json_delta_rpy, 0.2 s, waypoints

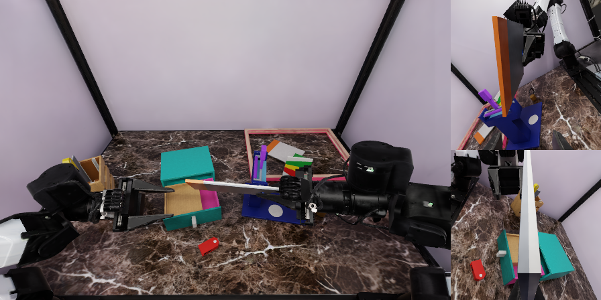R 151 -71 263, 26 94 -23, 84 -10 53, 5. L 145 124 240, 2 -100 3, -86 -3 -51, 44. Camera -89 1 581, 76 1 -65, 0 -100 -1

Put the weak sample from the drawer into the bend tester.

{"right": {"position": {"x": 6.0, "y": -19.0, "z": 30.5}, "rotation": {"roll": -0.2, "pitch": -2.9, "yaw": 0.0}, "grip": 0.00}, "left": {"position": {"x": 6.7, "y": 3.7, "z": -27.0}, "rotation": {"roll": 2.8, "pitch": 7.4, "yaw": 7.3}, "grip": 0.66}}
